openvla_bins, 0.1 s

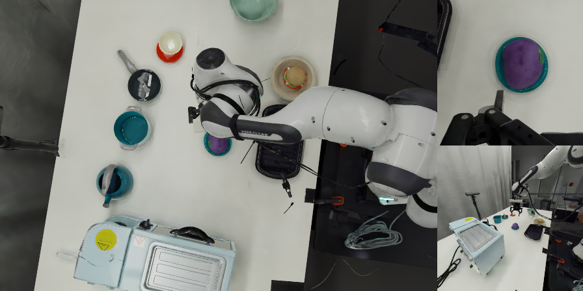R -17 -65 1240, 1 41 91, -100 9 -3, 82. Camera 1378, 1 -6 -100

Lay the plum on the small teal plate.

128 128 128 128 128 128 238
